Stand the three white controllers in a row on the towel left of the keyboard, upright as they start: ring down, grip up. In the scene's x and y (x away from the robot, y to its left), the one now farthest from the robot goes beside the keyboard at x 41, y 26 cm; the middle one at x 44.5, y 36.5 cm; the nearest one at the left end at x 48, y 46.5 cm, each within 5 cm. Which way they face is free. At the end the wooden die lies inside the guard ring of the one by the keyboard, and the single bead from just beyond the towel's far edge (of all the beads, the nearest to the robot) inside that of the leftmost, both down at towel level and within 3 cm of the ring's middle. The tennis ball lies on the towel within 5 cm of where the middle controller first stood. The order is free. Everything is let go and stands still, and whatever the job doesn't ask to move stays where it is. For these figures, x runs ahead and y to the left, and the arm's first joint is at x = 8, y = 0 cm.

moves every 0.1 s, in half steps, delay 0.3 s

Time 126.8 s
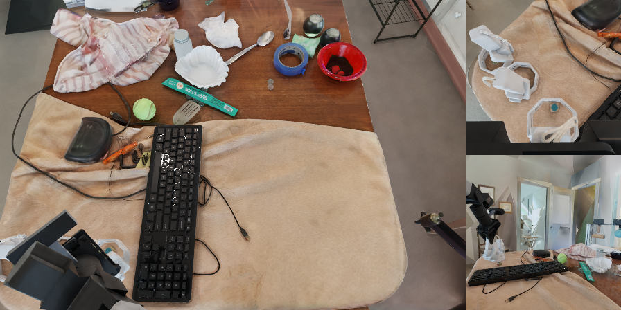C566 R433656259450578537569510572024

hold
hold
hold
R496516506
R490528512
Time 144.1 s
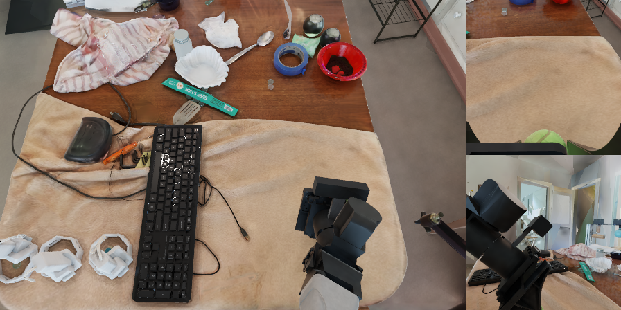C566 R549672291511566574599500486054

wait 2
R500514506
R503526514
R503538518
R503538518
R504526518
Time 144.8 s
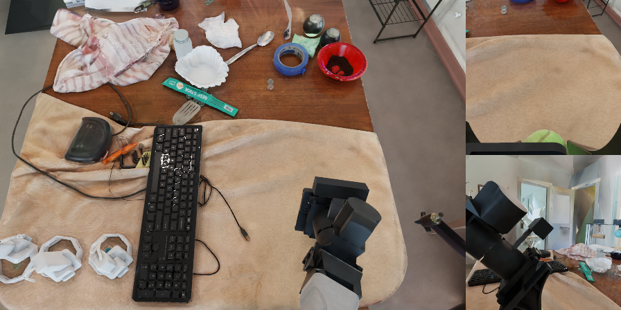C566 R549674292510567573599500486054

R504516518507502495490
R504514518507502495490
R503520514505502496490
R502518510
R499518503
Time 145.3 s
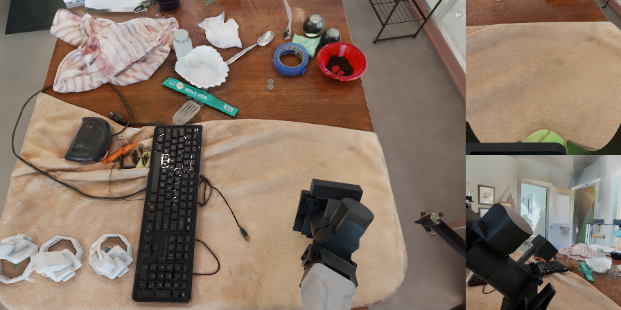C566 R549681293510568573599501486054

R499516496497502499520
R498516494496502500520
R498516494494502500520
R498512494
R497504499
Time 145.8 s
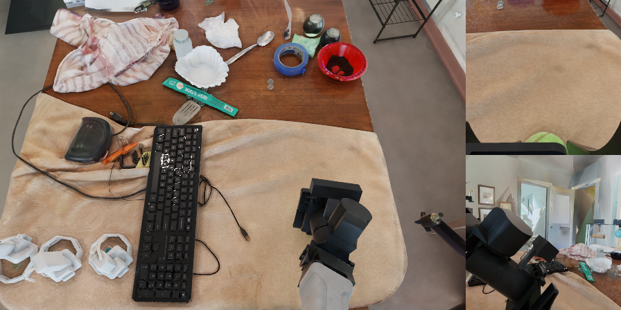C566 R550682295511565575599500485063

hold
hold
R498496494
R497490493
R496476482
